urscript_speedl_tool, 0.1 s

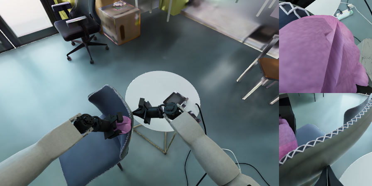R -29 669 357, -88 43 18, 20 0 98, 1. L -93 691 282, 67 72 19, 27 0 -96, 52. Base. Camera 1456, 0 80 59, 100 0 0

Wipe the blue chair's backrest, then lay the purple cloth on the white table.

speedl(in_tool([0.000, 0.000, 0.000, 0.00, 0.00, 0.00]), a=5) # right
rq_move(249) # right
speedl(in_tool([-0.057, 0.004, -0.055, -0.04, 0.02, 0.06]), a=5) # left
rq_move(124) # left
set_base([0.000, 0.000, 0.00])
